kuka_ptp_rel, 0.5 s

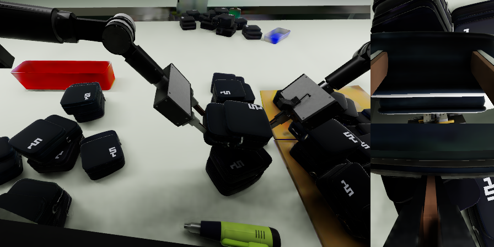R joints 0 54 7 -90 121 73 -42, 512 -200 212, -16 61 -78, 99 12 -11, 0. L joints -25 78 14 -93 59 -43 11, 489 -2 244, 7 -62 -78, 99 11 0, 61. Torso joints 474. Base. Head 6 47. Camera 132 8 612, 68 8 -73, 11 -99 0

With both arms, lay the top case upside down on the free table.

L: GRIP(60.9)
SET_base({forward 0.0, left 0.0, turn_left 0.20})
